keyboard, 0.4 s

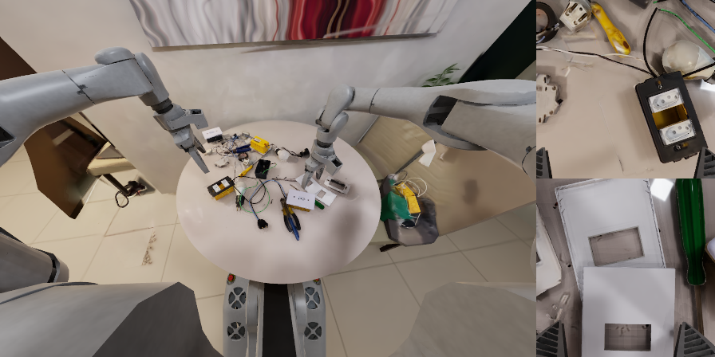R 211 596 463, 1 100 1, -81 1 -58, 93. L -277 452 471, 16 98 6, 35 0 -94, 119. Base. Head 0 51. Camera 625, 0 77 63, 100 1 0

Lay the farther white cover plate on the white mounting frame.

R> a4 f10 s3
